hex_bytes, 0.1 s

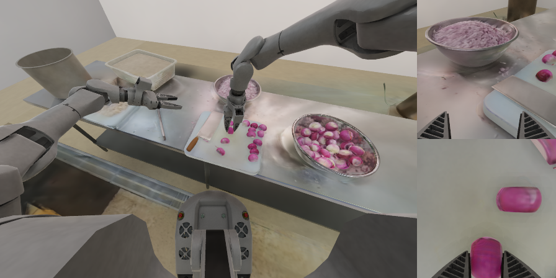R 122 568 476, 1 100 0, -100 1 -4, 33. L -180 467 587, 80 47 38, 43 0 -90, 75. Base. Head 0 54. Camera 626, -1 81 58, 100 1 0

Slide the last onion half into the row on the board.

7FB821816800800800C41800800800800800800605800800800800800
